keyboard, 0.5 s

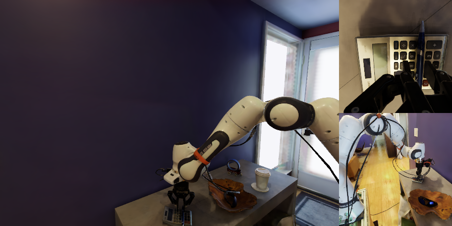R 54 586 767, -1 100 0, 100 1 -9, 28. Camera 635, 0 13 99, 100 1 0

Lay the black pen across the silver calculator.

> r60
